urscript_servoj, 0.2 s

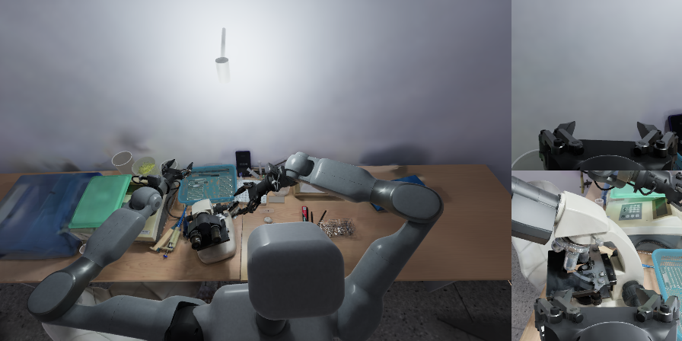R joints 78 56 -104 102 101 -12 -46, 410 90 254, -7 78 -62, 100 8 0, 89. L joints 100 17 -68 -103 -100 11 -8, 656 330 265, 93 -26 -27, -28 -96 -3, 89. Camera -93 18 1068, 64 -2 -77, -7 -100 -3
servoj([1.3680, 0.9756, -1.8222, 1.7744, 1.7571, -0.2069, -0.8099]) # right
rq_move(1) # right
servoj([1.7465, 0.3046, -1.1812, -1.7919, -1.7451, 0.1965, -0.1375]) # left
rq_move(0) # left

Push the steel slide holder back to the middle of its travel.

halt
